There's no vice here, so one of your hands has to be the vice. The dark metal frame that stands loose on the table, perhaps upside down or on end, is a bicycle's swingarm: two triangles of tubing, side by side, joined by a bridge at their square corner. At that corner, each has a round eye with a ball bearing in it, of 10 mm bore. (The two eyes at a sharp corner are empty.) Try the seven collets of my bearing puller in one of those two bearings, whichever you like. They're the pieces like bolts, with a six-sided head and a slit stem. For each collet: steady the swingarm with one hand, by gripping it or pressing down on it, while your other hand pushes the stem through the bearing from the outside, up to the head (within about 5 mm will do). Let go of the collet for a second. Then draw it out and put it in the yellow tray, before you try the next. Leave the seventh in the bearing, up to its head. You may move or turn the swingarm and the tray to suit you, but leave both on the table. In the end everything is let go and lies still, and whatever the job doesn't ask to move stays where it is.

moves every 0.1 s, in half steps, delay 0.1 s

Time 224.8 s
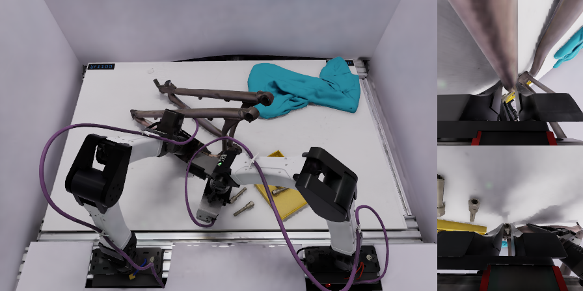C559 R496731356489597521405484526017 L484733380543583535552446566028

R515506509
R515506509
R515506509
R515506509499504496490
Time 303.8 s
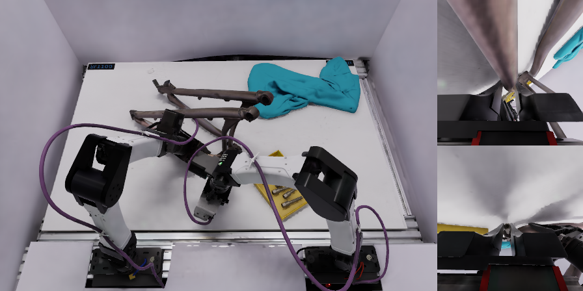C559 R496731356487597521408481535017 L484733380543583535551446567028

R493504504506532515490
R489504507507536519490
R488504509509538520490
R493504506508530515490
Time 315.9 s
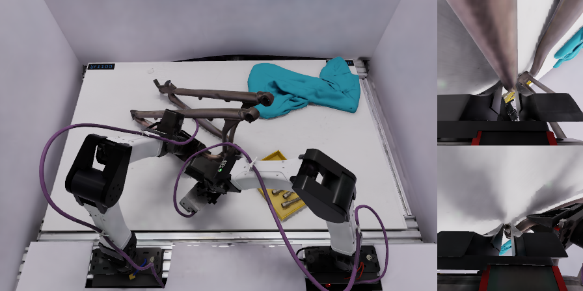C559 R493731358479592534428462558018 L484733379543583534552446566028

R480490480505506505490
R486490485507506502490
R487490491507506502490
R488488493509506504490
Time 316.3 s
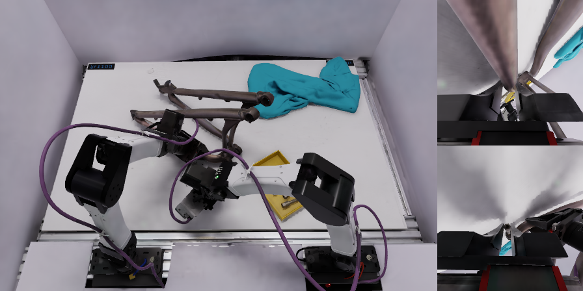C559 R490731354478591534428461558018 L484733379543583534552446566028

R486488493509506504490
R486488493509506504490
R487488497507506504490
R490488502507506502490
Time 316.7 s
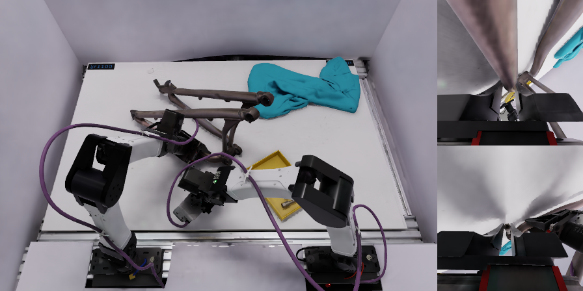C559 R489731352477591536429460557018 L484733379543583534552446566028

R493490506507506502490
R494488508507506502490
R494490508507504502490
R493490506507504502490
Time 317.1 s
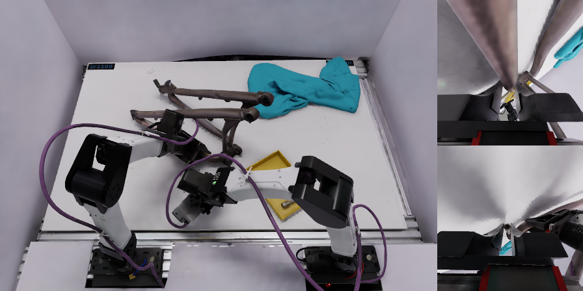C559 R488731351477590536430459558018 L484733379543583534552446566028

R493492506507502502490
R493494504
R497496503
hold
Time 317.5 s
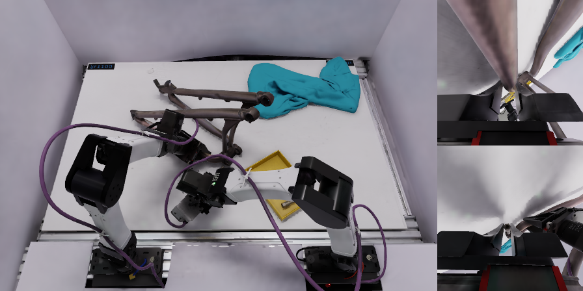C559 R488730352477589539431457558018 L484733379543583534552446566028

hold
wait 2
R506484492500500498490
R511468485499500496490
R539456484499498490490
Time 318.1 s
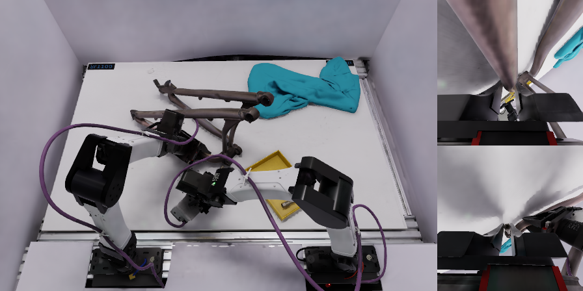C559 R487729352476589540431456557018 L484733379543583534552446566028

R566448485500498484490
R574462489499498482490
R594482497498498476490
R612506502494496467490
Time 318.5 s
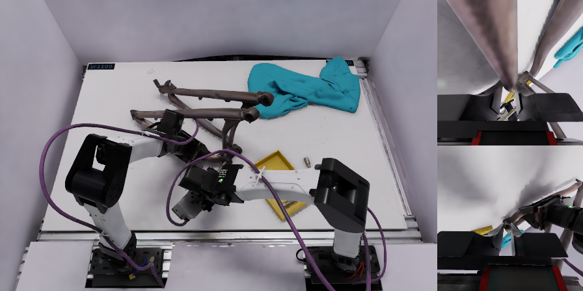C559 R490718351474587541432453556018 L484733379543583534552446566028

R630518506492494461490
R608520510493496465490
R606520510494494469490
R605524508495492470490
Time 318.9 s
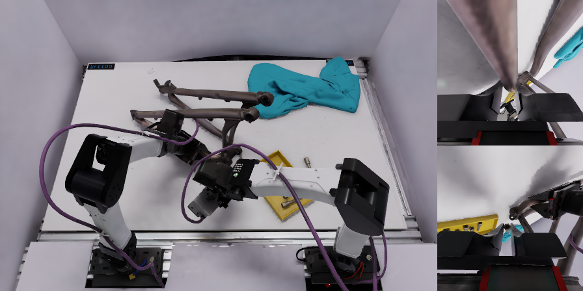C559 R502715352482589541428460557018 L484733379543583534552446566028

R622530508494490467490
R603526509495492470490
R597532508493490471490
R599542506492490469490
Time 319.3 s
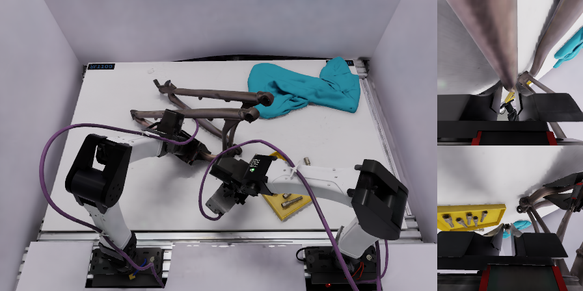C559 R515715355488590541425465555018 L484733379543583534552446566028

R615554506489490466490
R594546503491492471490
R571552511478494471490
R552558516468498471490
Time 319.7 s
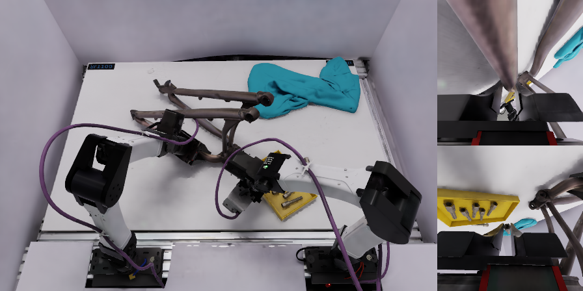C559 R527718357496592540421472555018 L484733379543583534552446566028

R545560513466500472490
R533566506463500474490
R521564493464498478490
R514562490464498482490
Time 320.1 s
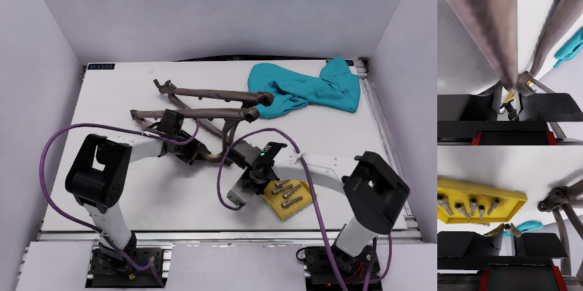C559 R531723362504595532421484559018 L484733379543583534552446566028

R516562490467498484490
R521554486469500485490
R522548482474498486490
R520546480476498488490
